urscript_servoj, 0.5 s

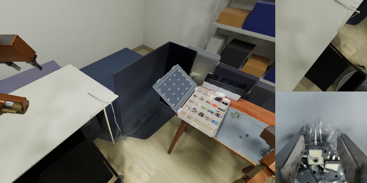R joints 124 -98 -20 -109 -30 102 6, 415 -700 24, -3 -30 -95, -94 -33 13, 27. L joints 12 69 -86 -110 -48 148 -47, 606 457 408, 34 -2 -94, -1 -100 2, 84. Base. Camera 163 -3 728, 70 1 -72, 1 -100 0
servoj([2.1625, -1.7120, -0.3423, -1.9098, -0.5212, 1.7836, 0.1092]) # right
rq_move(173) # right
servoj([0.2132, 1.1987, -1.4936, -1.9241, -0.8299, 2.5752, -0.8262]) # left
rq_move(0) # left
set_base([0.000, 0.000, 0.0000])

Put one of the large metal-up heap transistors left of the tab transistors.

servoj([2.1348, -1.6988, -0.3726, -1.8992, -0.4982, 1.7933, 0.1407]) # right
rq_move(221) # right
